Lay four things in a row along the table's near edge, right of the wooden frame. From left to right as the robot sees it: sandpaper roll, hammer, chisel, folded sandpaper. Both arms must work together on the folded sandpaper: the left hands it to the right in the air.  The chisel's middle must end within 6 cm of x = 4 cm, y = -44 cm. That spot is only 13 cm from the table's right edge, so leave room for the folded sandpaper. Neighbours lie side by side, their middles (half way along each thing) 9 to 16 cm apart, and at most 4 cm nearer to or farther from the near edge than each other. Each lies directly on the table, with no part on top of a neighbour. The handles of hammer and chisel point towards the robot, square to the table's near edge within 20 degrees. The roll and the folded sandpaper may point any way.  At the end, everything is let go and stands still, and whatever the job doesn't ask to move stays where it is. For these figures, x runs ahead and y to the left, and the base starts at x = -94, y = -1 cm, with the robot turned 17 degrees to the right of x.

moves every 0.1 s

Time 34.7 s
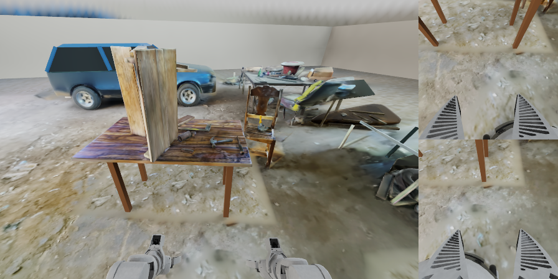C530 R559717342496588548600503502119e554610226 L450715344501587550600499500119e438610226 E500530

R500490500499495500460 L501491499498505500460 B500500498 E499499
R500482499497489500460 L501482499497511500460
R503474500496485499472 L499473500496515501464
R504469501496483498500 L498470499495517502487
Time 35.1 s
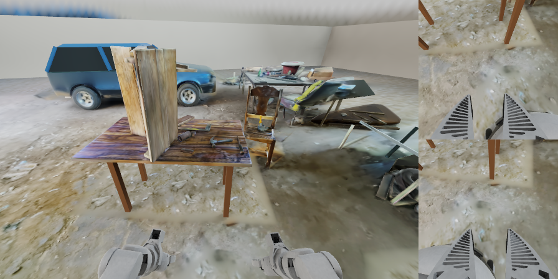C530 R558710341489590542598503519072e563610228 L452708343509589544599498484065e429608230 E500530

R505467502496482497500 L498469499495518502494
R506468502495482497500 L497469500496518502500
R508467502496482497500 L495468500496517503500
R509466503496482497500 L495468500496517504500
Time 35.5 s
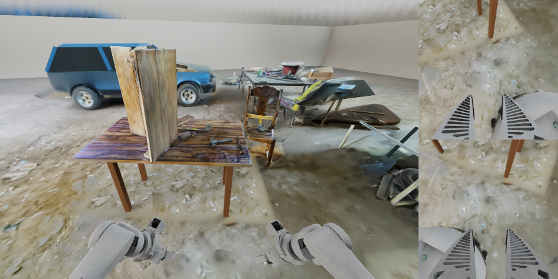C530 R558698340481593532590504544071e582608237 L453696341517592535591498459062e412600240 E500530

R508467503496483496500 L496468501496518504500
R510466505497483495500 L495468501496518504500
R509466504497483495500 L492467502496517505500
R513465506498483494500 L487466505497516507500e461437549
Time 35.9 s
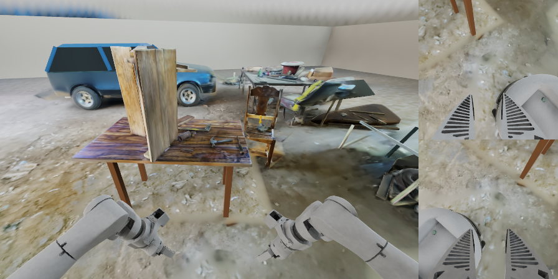C530 R557686338477595520576504565071e601598249 L456686338523595522577496437062e397584255 E500530

R517463510499483493500e538463535 L485462507498518507500e472439546
R511463508499483495500 L483459514500517507500
R510463510499483495500 L494462510499517505500
R508463511500483495500 L495462512500517505500
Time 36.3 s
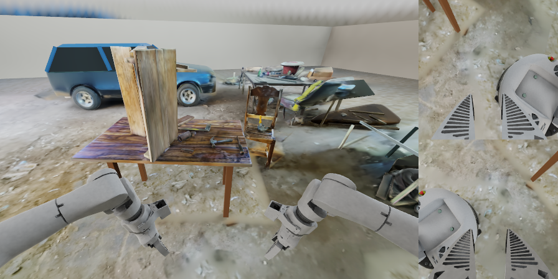C530 R560674336480598509557504582071e614584262 L454673336520597510559496419062e390564270 E500530

R507460514501483495500 L495460514501517505500
R506460513501483495500 L497460513501517505500
R505459514502483496500 L498460513501517505500
R504460513502482496500 L500460512502517504500e501458520
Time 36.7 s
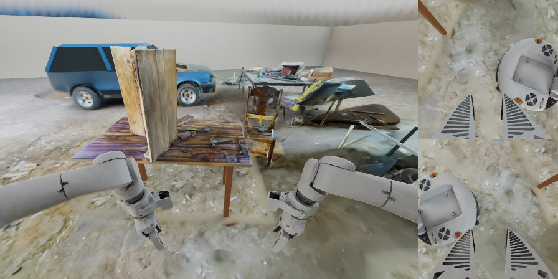C530 R562661337485599502534503594071e619571271 L453661335515599502537497407062e390549280 E500530

R504461510501482495500 L500460512502518504500e502460517
R502461510501482495500 L500459513502518505500
R501461510502482496500e506466516 L502460511502518505500
R501462508502482496500e506466514 L504462508502518504500
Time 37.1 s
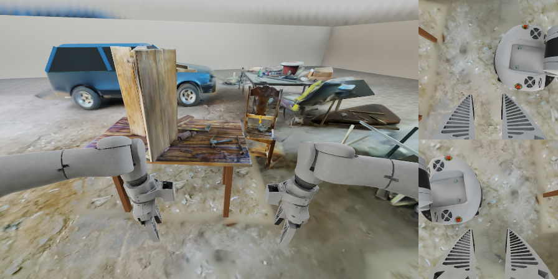C530 R563649336492600497509503600071e621559277 L453648336508600498512497401062e391535286 E500530

R502458512504483495500 L503463506503518504500
R502462509503482495500 L503465504502518505500e506463508
R501468504502484496500 L503469504502516505500e507463508
R501468509503486497500 L504466509503515503500
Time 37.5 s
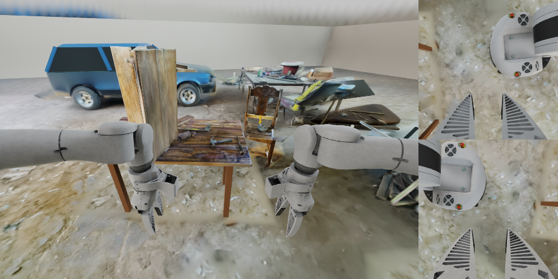C530 R564637337499600498486502599071e623549281 L453636336501600498489498401062e393524289 E500530

R499478508503492498500 L503480505502509502500
R498487508503497500500 L501493503501503501500
R499497501
hold
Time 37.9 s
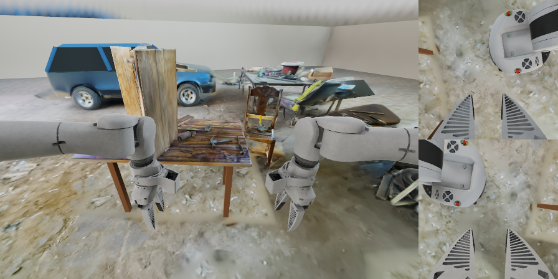C530 R564633338500600500482500598071e623544282 L454633337500600499484499401062e394521290 E500530

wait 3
B505499500
B510497500
B514495499
B518494499
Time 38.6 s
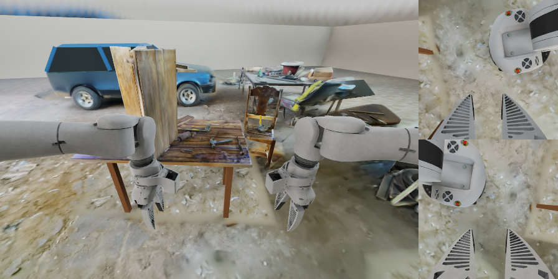C530 R564633339500600500481500598071e623544282 L454633337500600499484499401062e394521290 E500530

B519493499
B520492499
B520492499
B520492499
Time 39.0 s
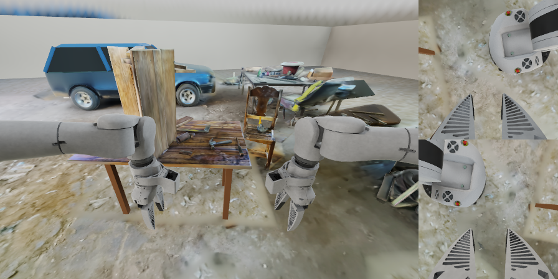C530 R566635341500600500483500598071e624547283 L456636341500600499482499402062e395524295 E500530

B521492499
B521492499
B521491499
B520491499
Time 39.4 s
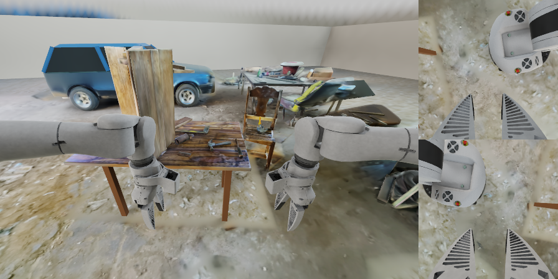C530 R564634343500600500483500599071e622545285 L454634344500600499481499402062e392522298 E500530

B520491499
B520492499
B520492499
B521492499
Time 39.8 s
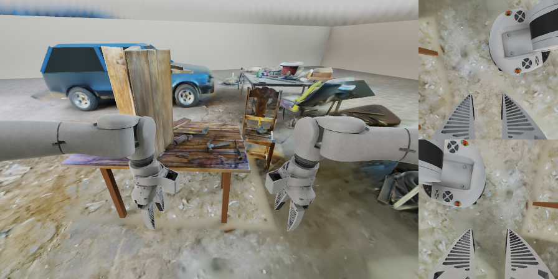C531 R566632343500600500482500598071e625543286 L456633343500600499483499401062e395521296 E500530

B521492499
B521491498
B520491498
B520491499
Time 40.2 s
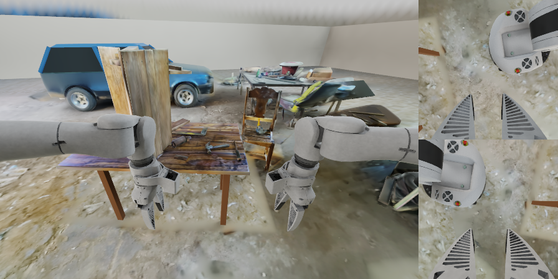C530 R565634344500600500482500598071e624545287 L455634343500600499483499401062e394522296 E500530

B520492499
B520492499
B520492499
B520492499
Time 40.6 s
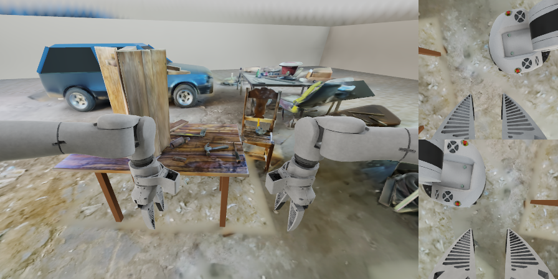C530 R566638343500600500482500598071e625549285 L456638343500600499482499402062e396527296 E500530

B521492499
B521491499
B521491499
B521491499
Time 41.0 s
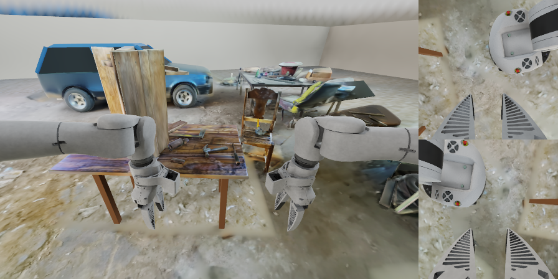C530 R565633343500600500483500599071e623544284 L455634343500600499482499402062e394522297 E500530

B520492499
B520492499
B520492499
B520492499
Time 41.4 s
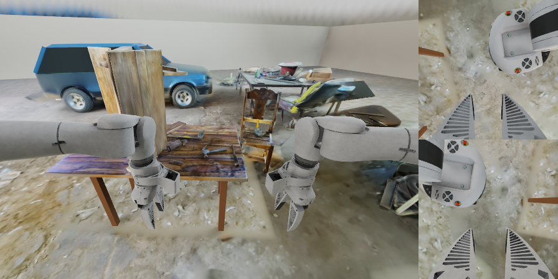C530 R569637342500600500482500598071e628548285 L459637342500600499483499402062e399525295 E500530

B520491499
B520491499
B520491499
B521492499
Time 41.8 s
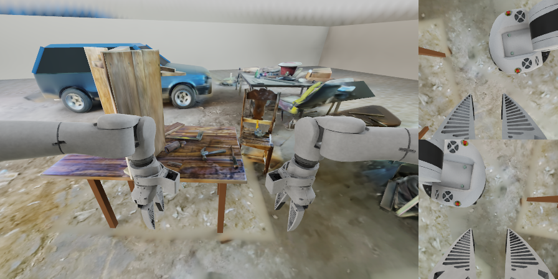C530 R565635342500600500481500598071e625546286 L455635341500600499484499401062e395523293 E500530

B521492498
B521492498
B521492499
B520492499
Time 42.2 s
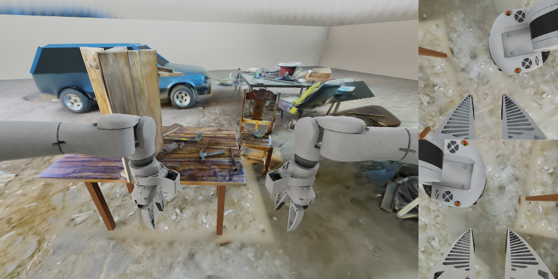C531 R561634345500600500482500598071e620545287 L451634344500600499483499402062e391522298 E500530

B520492499
B520491499
B520491499
B520491499
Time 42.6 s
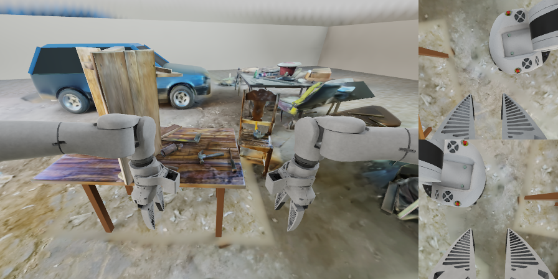C530 R563630345500600500482500598071e621541287 L453630345500600499483499402062e392519298 E500530

B521492499
B521492499
B521492499
B520492499
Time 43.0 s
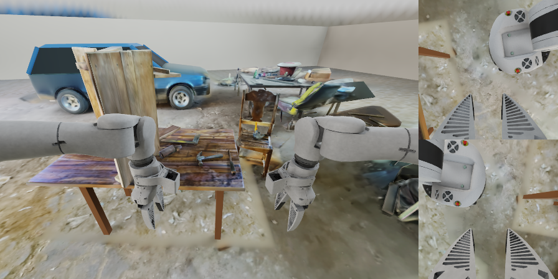C530 R567634343500600500482500598071e626545286 L457634342500600499483499401062e397522296 E500530

B520491499
B520491499
B520491499
B521492499
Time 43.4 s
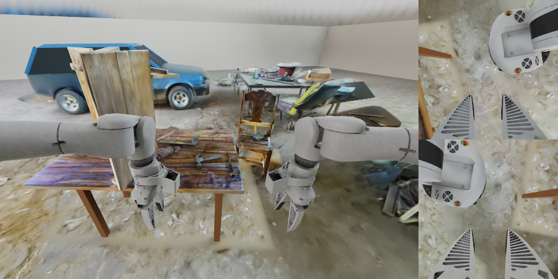C531 R565636342500600500482500598071e624548285 L455637341500600499483499401062e395525295 E500530

B521492499
B521492498
B520492498
B520492499
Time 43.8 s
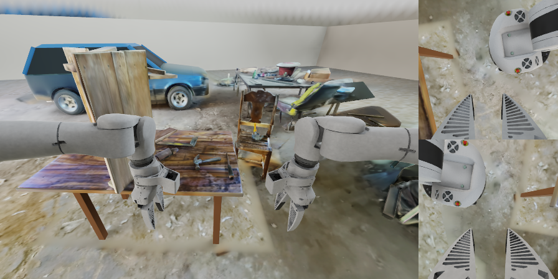C530 R563634343500600500483500598071e622546285 L453635343500600499482499402062e392523297 E500530

B520492499
B520492499
B520491499
B521491499
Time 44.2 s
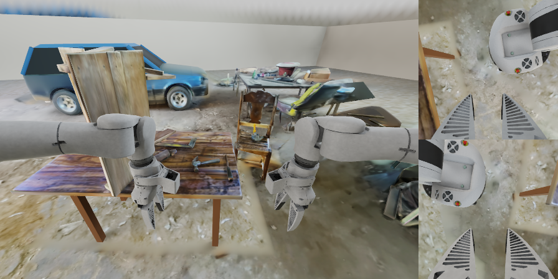C530 R566634344500600500482500598071e625545287 L456634344500600499482499402062e396522298 E500530

B521491499
B521492499
B521492499
B520492499
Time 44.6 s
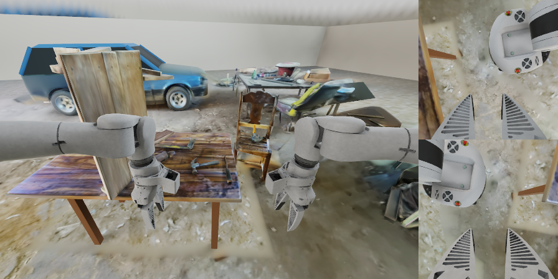C530 R563635341500600500483500598071e621547283 L453636341500600499482499402062e392524295 E500530

B520492499
B520491499
B520491499
B520491499
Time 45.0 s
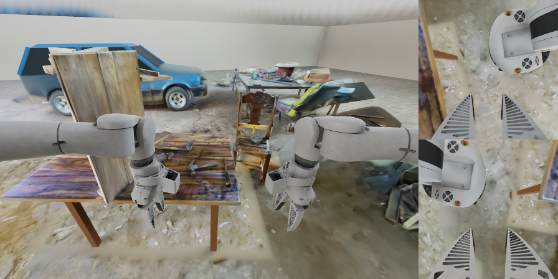C530 R567637340500600500483500598071e626549282 L457638340500600499482499402062e397526293 E500530

B520492499
B521492498
B521492498
B521492499
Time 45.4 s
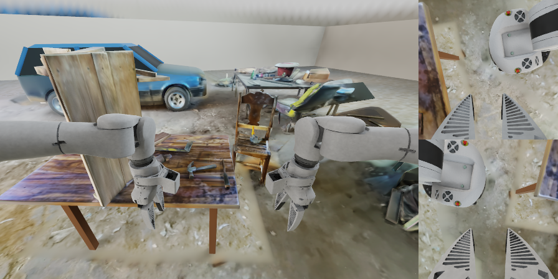C530 R565633343500600500483500599071e623544285 L455633344500600499482499402062e394521298 E500530

B521492499
B520492499
B520491499
B520491499
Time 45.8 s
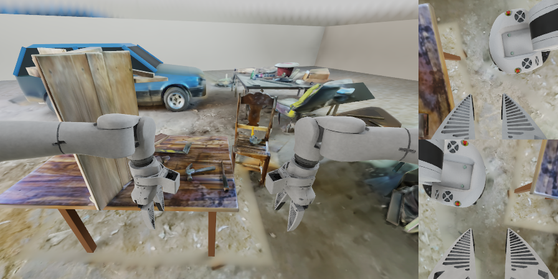C530 R566634342500600500482500598071e625545285 L456634342500600499482499402062e396522296 E500530

B520491499
B520492499
B521492499
B521492499
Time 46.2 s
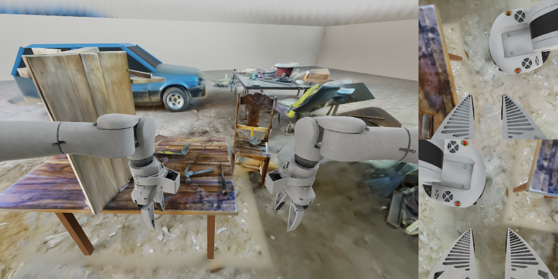C530 R565633344500600500483500598071e624544286 L455633344500600499482499402062e394521298 E500530

B521492499
B521491499
B520491499
B520491499
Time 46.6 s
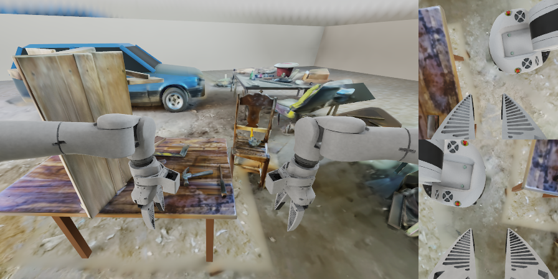C530 R568633342500600500482500598071e627544285 L458633343500600499482499402062e398521296 E500530

B520492499
B520492499
B520492498
B521492498
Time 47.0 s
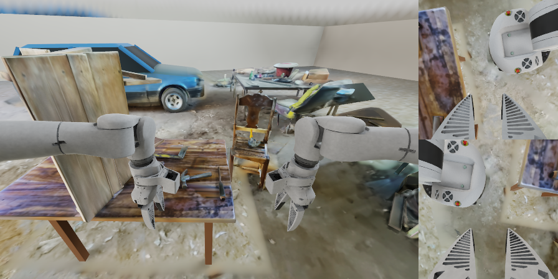C529 R563633348500600500482500598071e622545291 L453634348500600499483499401062e393522301 E500530

B521492499
B521492499
B521491499
B520491499
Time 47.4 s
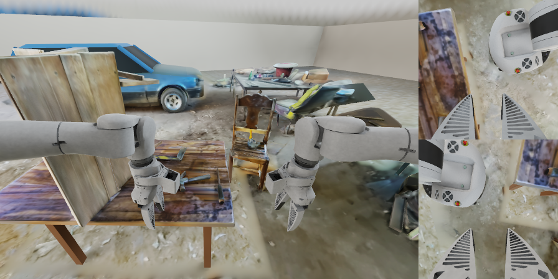C530 R569630347500600500483500598071e627541289 L459630347500600499482499402062e398518300 E500530

B520491499
B520492499
B520492499
B520492499
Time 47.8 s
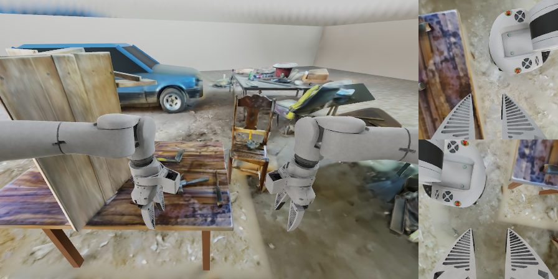C530 R568632343500600500481500598071e627543286 L458633341500600499484499401062e398521294 E500530

B521492499
B521492499
B521492499
B521491499
